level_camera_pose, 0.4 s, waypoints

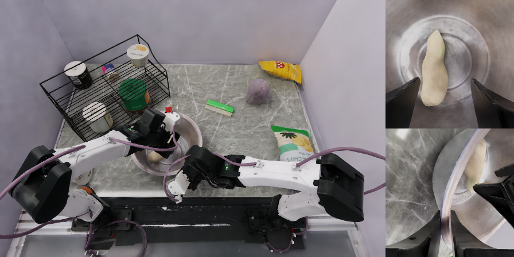R -7 760 292, -61 76 23, -54 -61 58, 15. L -91 779 386, 40 80 44, 78 -5 -62, 73. Camera 861, 2 86 51, 100 -2 0
R498690323439576523446439558015 L477695346540580544578495438073

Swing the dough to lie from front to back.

R498690323439576523446439558007 L470704345534587537574499433073
